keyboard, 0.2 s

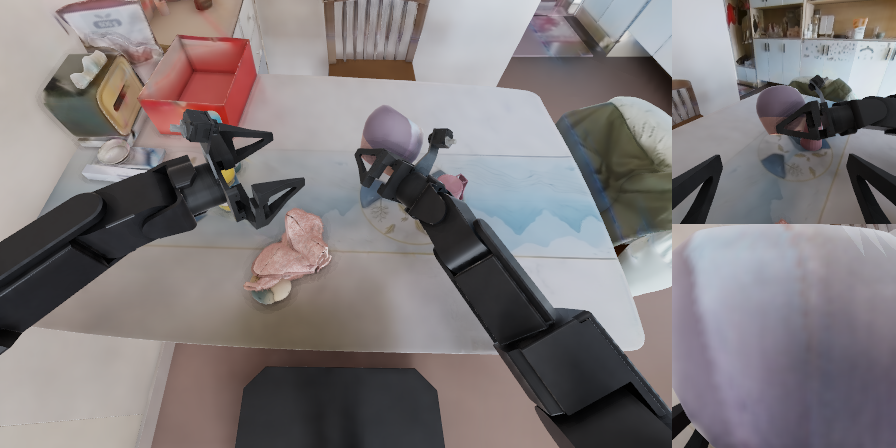R 82 425 381, -50 25 83, 72 65 24, 96. L -76 323 292, 85 9 52, 52 -1 -85, 98. Base. Camera 573, 1 86 50, 100 -1 0

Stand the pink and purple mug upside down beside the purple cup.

R> d2 f13 s1 i2 l8 x11 L> z2
